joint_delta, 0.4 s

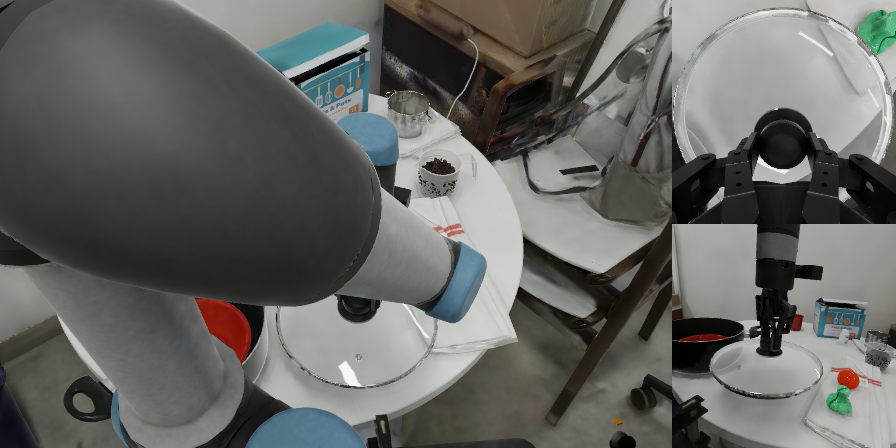R joints -228 -95 146 -141 -90 -13, 305 -138 144, 0 0 -100, -57 -82 0, 41. Camera -199 30 851, 67 -18 -72, -26 -97 0

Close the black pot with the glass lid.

R671337415747500671460
